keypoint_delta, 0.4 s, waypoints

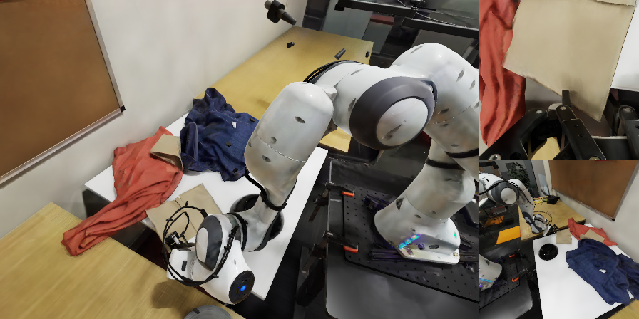R -159 715 344, -61 59 53, 45 81 -39, 38. Camera 719, 6 69 73, 100 -8 0

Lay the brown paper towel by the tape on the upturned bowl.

R501501500517529486482468515
